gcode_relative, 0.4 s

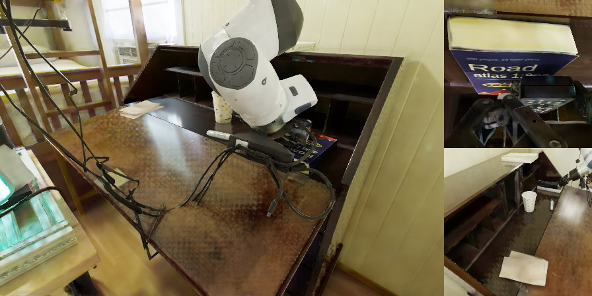R 560 -432 50, 77 9 -63, -11 99 1, 56. Camera 60 -665 299, 65 60 -47, 68 -73 0

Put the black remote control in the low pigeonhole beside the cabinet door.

G91 G1 X4.9 Y46.5 Z-0.1 A-0.2 B0.0 C-1.2 S15.8
